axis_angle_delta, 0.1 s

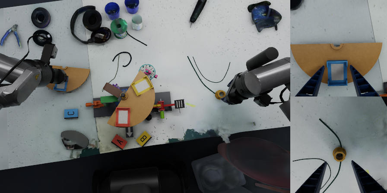R 358 -396 64, 3 3 -100, -82 57 -1, 57. L 495 271 49, 24 -3 -97, -20 -98 -2, 58. Camera 241 -57 859, 17 -2 -99, -11 -99 0

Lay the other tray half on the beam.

right position: 0.0 0.0 0.0; rotation: 0.18 -0.64 -0.75 0.1; gripper: 5.6
left position: 0.0 0.0 -0.4; rotation: -0.01 -0.99 -0.11 0.5; gripper: 5.9
